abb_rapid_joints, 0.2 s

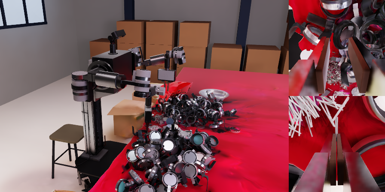R joints -2 87 -14 -96 89 77 73, 325 -157 22, -3 -2 -100, 36 -93 0, 1. L joints -14 71 0 -104 76 -91 5, 352 236 195, 0 0 -100, 100 0 0, 17. Camera 856 -1677 856, -32 88 -34, 94 34 0
T_ROB_R: MoveAbsJ [-1.7,87.4,-14.3,-95.8,89.0,76.8,72.5], vmax, fine, tool0;
T_ROB_R: g_MoveTo 0.6;
T_ROB_L: MoveAbsJ [-14.5,70.8,-0.4,-104.4,75.7,-91.5,4.5], vmax, fine, tool0;
T_ROB_L: g_MoveTo 17.3;

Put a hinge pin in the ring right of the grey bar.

T_ROB_R: MoveAbsJ [-0.6,87.1,-13.5,-96.4,90.0,77.5,72.7], vmax, fine, tool0;
T_ROB_R: g_MoveTo 0.0;
T_ROB_L: g_MoveTo 17.6;
